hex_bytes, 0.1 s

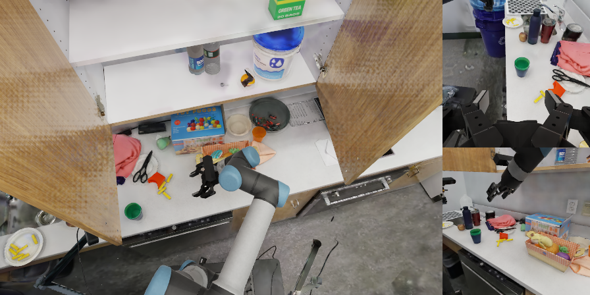R -111 1052 392, -76 64 -13, -18 -1 98, 75. Camera 1431, 0 88 47, 100 0 0

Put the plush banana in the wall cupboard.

6DF8CF7EB8157EE7ED1F4
